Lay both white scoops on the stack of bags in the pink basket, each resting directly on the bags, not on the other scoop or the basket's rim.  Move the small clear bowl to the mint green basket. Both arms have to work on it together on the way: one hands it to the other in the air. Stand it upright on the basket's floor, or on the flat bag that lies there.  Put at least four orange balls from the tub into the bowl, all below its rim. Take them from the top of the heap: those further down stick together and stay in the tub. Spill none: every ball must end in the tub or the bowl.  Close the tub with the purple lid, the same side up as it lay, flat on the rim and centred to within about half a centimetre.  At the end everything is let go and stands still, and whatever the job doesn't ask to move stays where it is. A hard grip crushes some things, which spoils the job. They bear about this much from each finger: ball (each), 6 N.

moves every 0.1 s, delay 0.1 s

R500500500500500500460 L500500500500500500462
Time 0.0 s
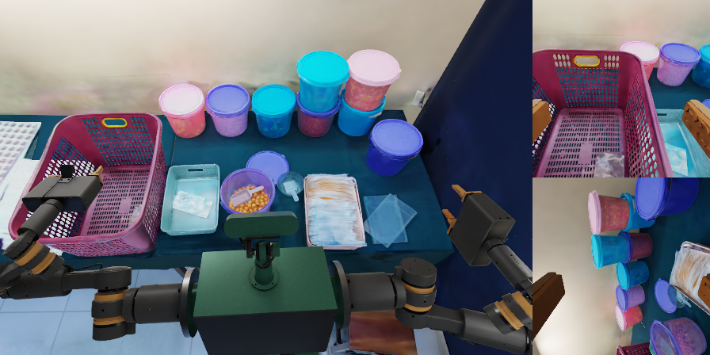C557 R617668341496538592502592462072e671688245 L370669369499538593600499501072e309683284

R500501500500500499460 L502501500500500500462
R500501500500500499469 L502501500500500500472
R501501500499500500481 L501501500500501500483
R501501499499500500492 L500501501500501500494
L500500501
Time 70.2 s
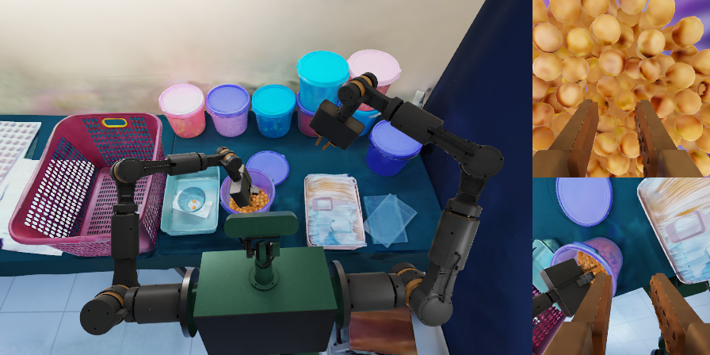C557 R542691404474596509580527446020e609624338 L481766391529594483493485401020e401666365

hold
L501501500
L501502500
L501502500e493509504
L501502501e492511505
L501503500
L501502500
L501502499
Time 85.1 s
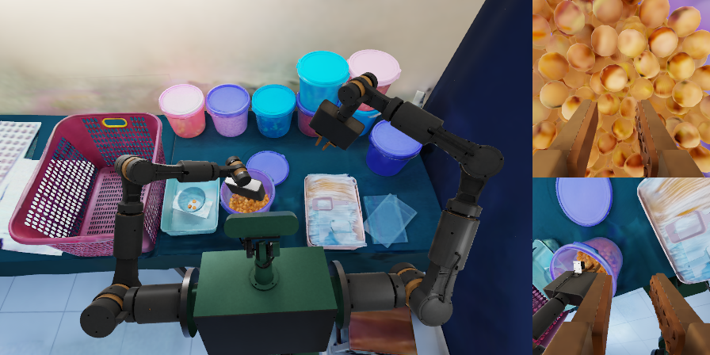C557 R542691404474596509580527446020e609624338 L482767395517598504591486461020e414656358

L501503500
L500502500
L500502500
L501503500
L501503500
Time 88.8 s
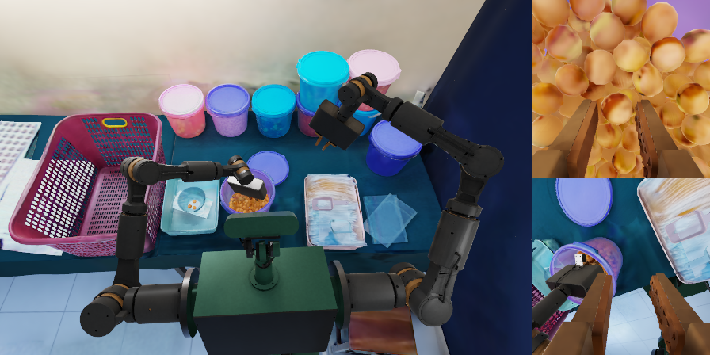C557 R542691404474596509580527446020e609624338 L484771398517598504591486462020e415660360

L500500502
hold
hold
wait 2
L500500500500500500495
L500500500500500500495
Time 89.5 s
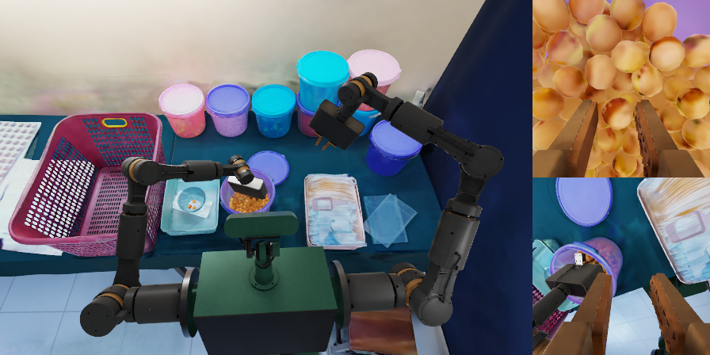C557 R542691404474596509580527446020e609624338 L484771399517598504591486461020e416661360

hold
hold
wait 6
L498490500
L496479499
L495466500
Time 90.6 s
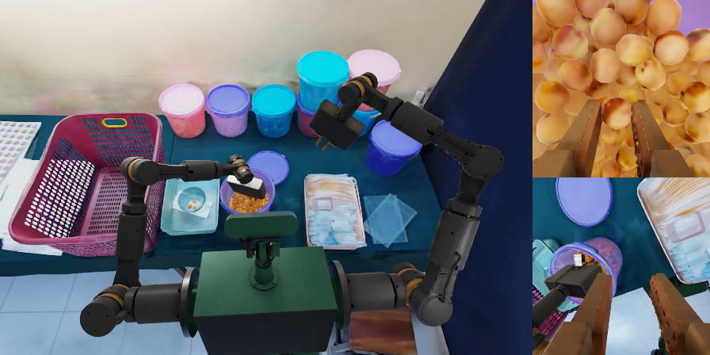C557 R542691404474596509580527446020e609624338 L483770398517599504591486461016e415661360

L494458500
L490456501
L485456502500500501500
L471461503499499503500
L460467504500499503500
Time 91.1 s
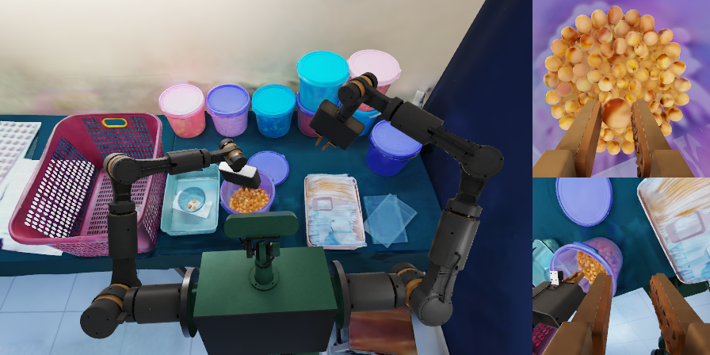C557 R542691404474596509580527446020e609624338 L476748398515599503591487462016e406650355

L456468505500500503500e464487494
L456469504499500504500e466490494
L457470504499499503500
L457469504500499503500
L476482503
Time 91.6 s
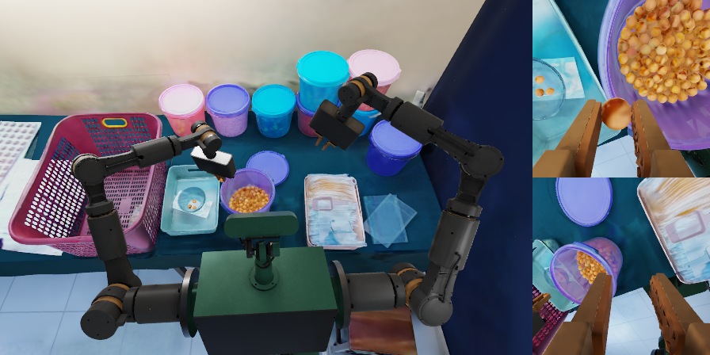C557 R542691404474596509580527446020e609624338 L455733399509600501592492462016e391644351

L494495502
hold
hold
L491511505501500501500e496504503
L469540518502498503500e485515511
L445573524501497504500e473528520
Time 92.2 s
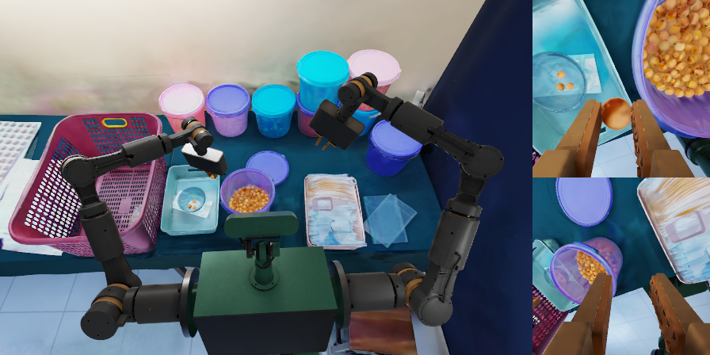C557 R542691404474596509580527446020e609624338 L445732402506600504593496463016e384644350

L430597514499498505500e465538523
L432602496497500504500e463542520
L446588482495502502500e469538515
L469554483497502500500e479524508
L487522490e491510503
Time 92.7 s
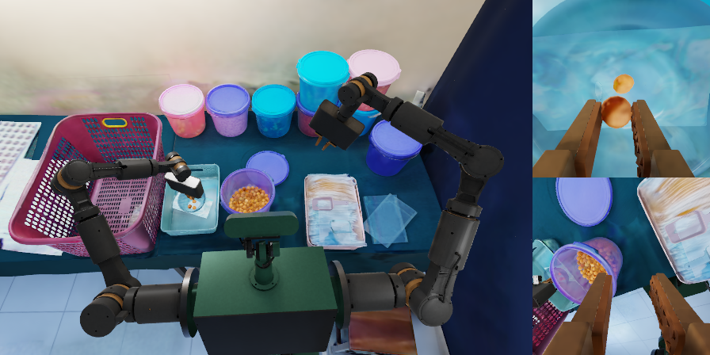C557 R542691404474596509580527446020e609624338 L414777402499600501592501462016e369661358

L498504498
hold
hold
hold
L500500500500499500506
L500500500500499500506
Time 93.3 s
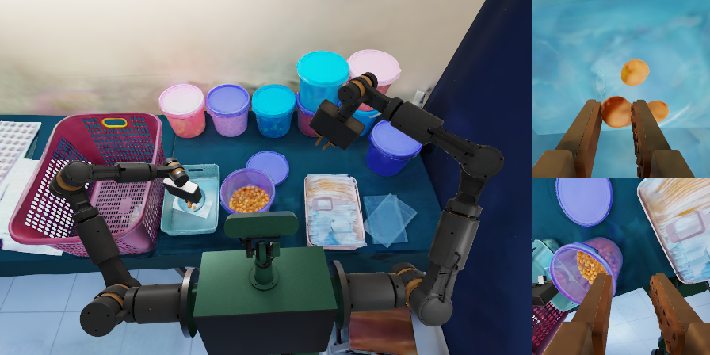C557 R542691404474596509580527446020e609624338 L412781400499600500592501461017e367663359

hold
hold
hold
hold
L500487500
L500475500
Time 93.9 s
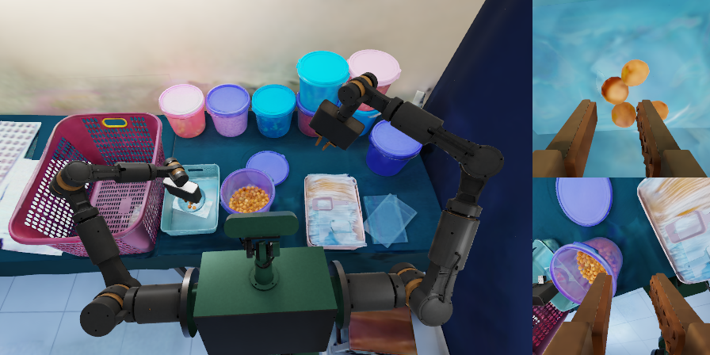C557 R542691404474596509580527446020e609624338 L412781400499600500592501462021e367663359

L502460501
L503449501
L509446502
L514447502
L516448502
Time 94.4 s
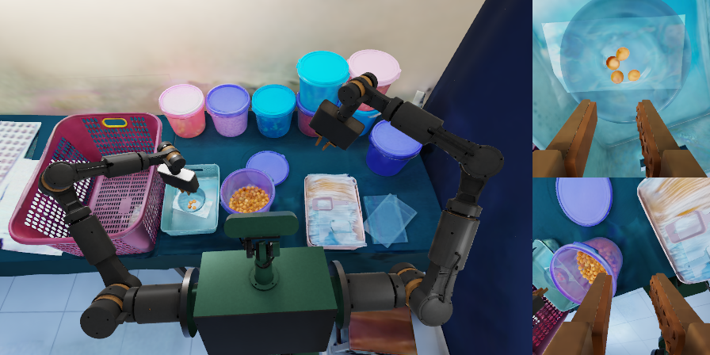C557 R542691404474596509580527446020e609624338 L415757400500600499593500463021e366653352

L517448501
L510471501
L503492502
hold
hold
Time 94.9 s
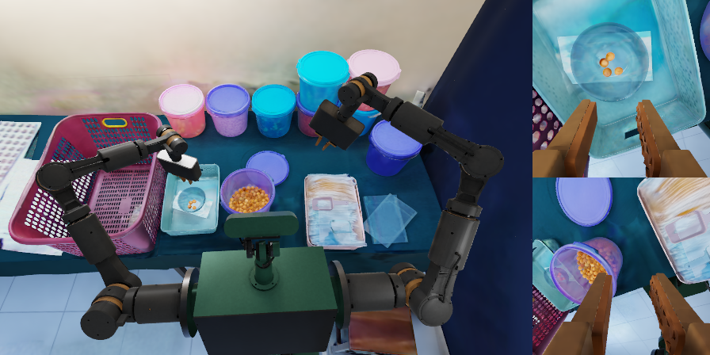C557 R542691404474596509580527446020e608624339 L420740401500600501593500463021e369646348

hold
R497507504500501500500e496502504
R491525515499505499500e487506514
R485548527499509498500e475513526
R479570535499512497500e466520534
R476586537499513496500e458529540
R473597533500512496500e453536540
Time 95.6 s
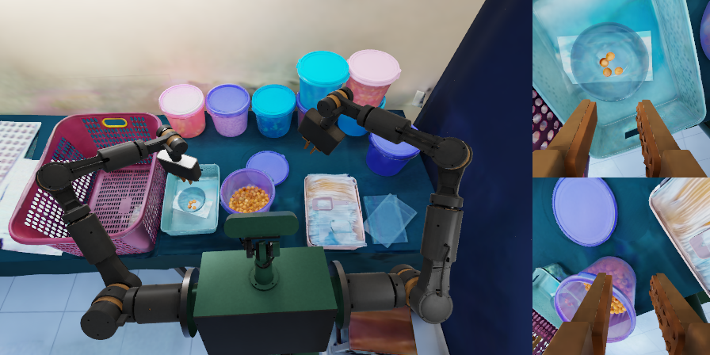C557 R535710415477597512573525436020e599629347 L420740401500600501593500463021e369646348

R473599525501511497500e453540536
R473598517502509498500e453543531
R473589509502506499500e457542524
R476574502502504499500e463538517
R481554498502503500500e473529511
